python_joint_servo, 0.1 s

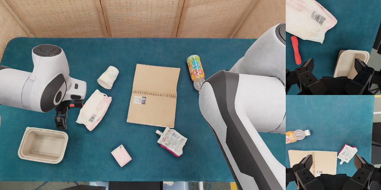R joints -6 -30 7 -148 4 119 44, 380 -235 293, 0 0 -100, -100 1 0, 85. L joints -7 -5 10 -151 12 128 32, 338 300 122, -32 13 -94, -94 -16 30, 85. Camera 169 -10 868, 36 2 -93, 8 -100 1
right.servo_j([-0.106, -0.519, 0.130, -2.590, 0.072, 2.071, 0.769])
right.gripper.move(0.085)
left.servo_j([-0.114, -0.079, 0.183, -2.637, 0.202, 2.232, 0.558])
left.gripper.move(0.085)

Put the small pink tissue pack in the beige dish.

left.servo_j([-0.171, -0.108, 0.107, -2.636, 0.165, 2.209, 0.323])
